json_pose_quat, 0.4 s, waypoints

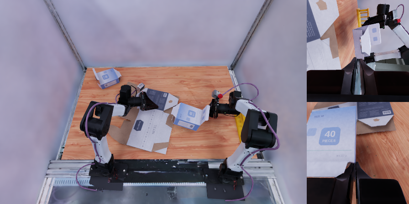R 336 -207 96, 18 94 -27, 95 -24 -20, 2. L 347 64 122, 23 -96 -19, -12 -22 97, 7. Camera -146 34 953, 53 5 -85, 6 -100 -2
{"right": {"position": [0.336, -0.207, 0.096], "rotation": [0.431, -0.665, -0.439, -0.423], "gripper": 0.002}, "left": {"position": [0.347, 0.064, 0.122], "rotation": [0.625, 0.770, 0.026, 0.129], "gripper": 0.007}}

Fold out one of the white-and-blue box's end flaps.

{"right": {"position": [0.349, -0.207, 0.123], "rotation": [0.411, -0.629, -0.464, -0.468], "gripper": 0.000}, "left": {"position": [0.338, 0.042, 0.120], "rotation": [0.664, 0.745, 0.005, 0.063], "gripper": 0.000}}
